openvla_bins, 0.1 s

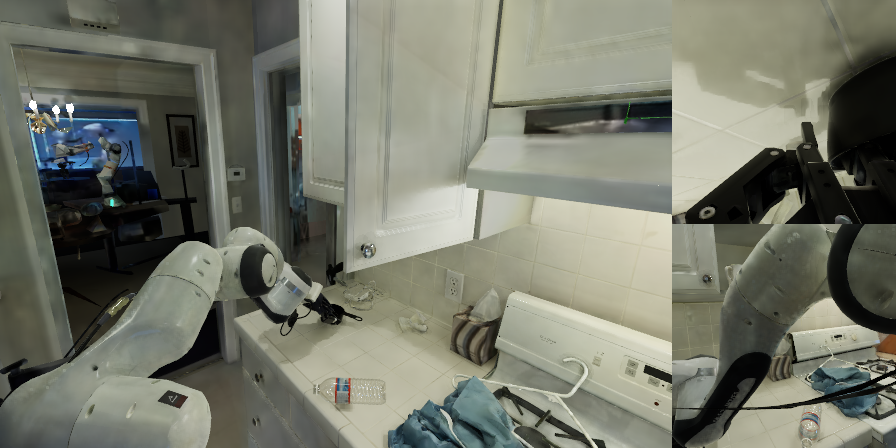R 2 357 1263, 64 64 42, -15 -42 89, 17. Camera 698, 0 -97 -26

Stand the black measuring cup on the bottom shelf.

128 127 128 128 128 128 1
